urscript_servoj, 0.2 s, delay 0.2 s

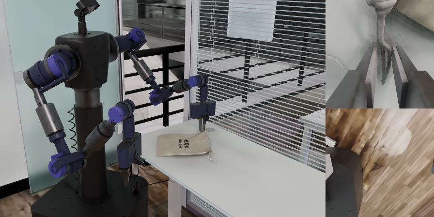R joints 119 -70 -68 -105 13 138 -5, 423 -466 112, 1 2 -100, 1 -100 -1, 90. L joints 48 87 -71 -77 -18 115 11, 534 296 33, 0 0 -100, -73 -68 0, 13. Camera 977 -1620 878, -32 88 -34, 94 34 0
servoj([2.0775, -1.2197, -1.1799, -1.8265, 0.2236, 2.4143, -0.0834]) # right
rq_move(1) # right
servoj([0.8349, 1.5195, -1.2361, -1.3420, -0.3191, 2.0077, 0.1857]) # left
rq_move(217) # left

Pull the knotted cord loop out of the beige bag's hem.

servoj([0.8261, 1.5129, -1.2281, -1.3291, -0.3305, 1.9990, 0.2205]) # left
rq_move(255) # left
